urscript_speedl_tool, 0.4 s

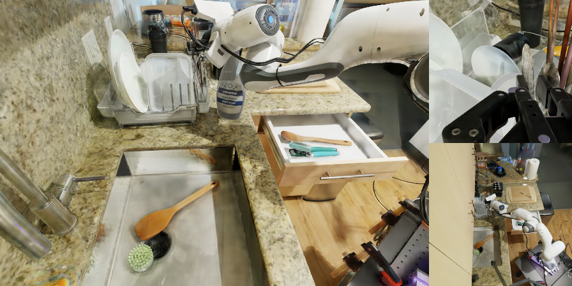R -76 272 781, -61 45 66, 77 13 62, 19. Camera 670, 2 68 73, 100 -3 0

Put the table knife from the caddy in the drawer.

speedl(in_tool([0.002, 0.001, 0.018, 0.00, 0.00, 0.00]), a=5)
rq_move(201)
